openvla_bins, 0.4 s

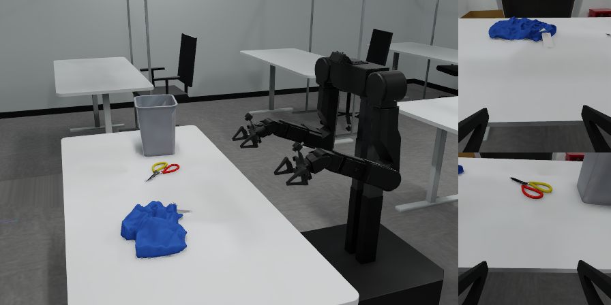R 44 -48 2162, -87 46 -16, -34 -34 88, 99. L 199 92 1741, -89 42 -18, -34 -33 88, 99. Base. Camera 788, 0 -94 -34

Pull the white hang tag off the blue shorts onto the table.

128 128 128 128 128 128 253 128 128 128 128 128 128 253 140 139 130
